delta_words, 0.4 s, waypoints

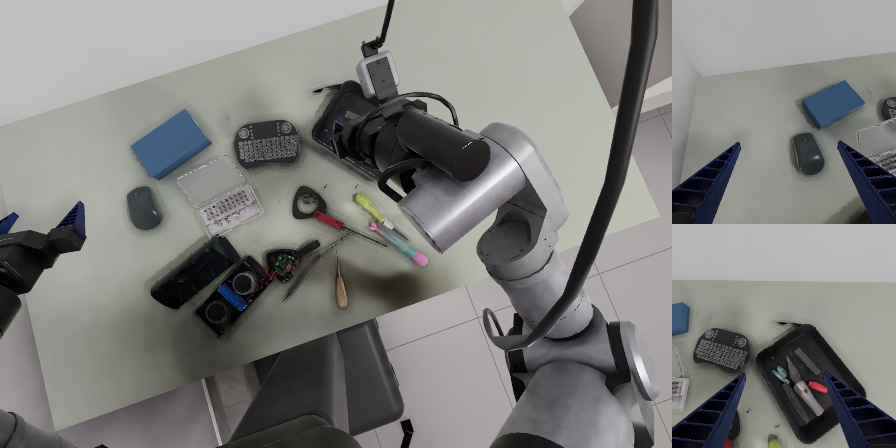R 41 514 240, -34 69 64, 91 5 42, 81. L -452 506 77, -12 60 79, 99 -2 17, 103. Camera 702, 0 99 11, 100 0 0

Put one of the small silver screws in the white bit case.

R left 37 down 56 near 43 tipnear 22 cw 22 tipright 1 close 56
